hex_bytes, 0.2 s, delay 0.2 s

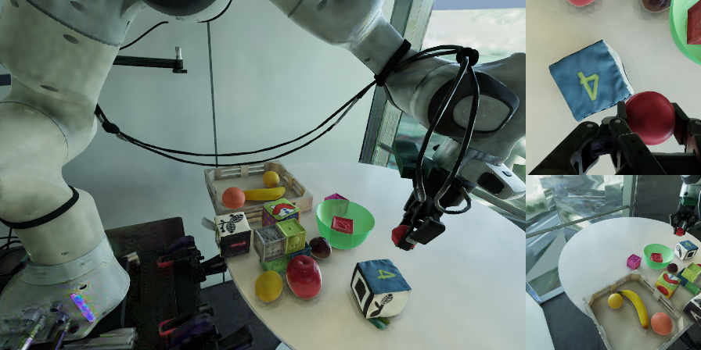R 304 355 407, -23 97 7, 33 1 94, 43. Camera 493, 2 47 88, 100 -4 0

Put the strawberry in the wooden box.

A5D93A8227C5782924F72
